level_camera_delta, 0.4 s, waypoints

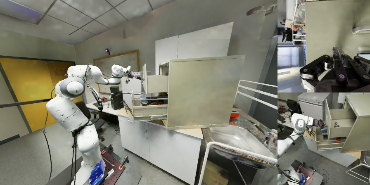R 49 64 868, 92 39 3, 0 -6 100, 0. Camera 658, -1 24 97, 100 6 0

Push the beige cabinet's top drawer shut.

R664491502497500497499
